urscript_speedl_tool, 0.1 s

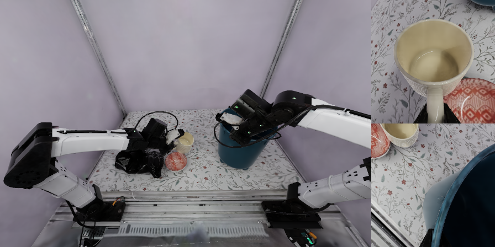R 181 394 370, -22 86 46, 63 -24 74, 8. L -87 517 440, 48 72 49, 44 29 -85, 16. Camera 650, -3 64 76, 100 4 0

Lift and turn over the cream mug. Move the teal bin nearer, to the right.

speedl(in_tool([0.004, 0.000, 0.001, 0.05, 0.00, -0.02]), a=5) # right
rq_move(255) # right
speedl(in_tool([0.040, 0.020, -0.019, -0.12, 0.06, 0.17]), a=5) # left
rq_move(255) # left
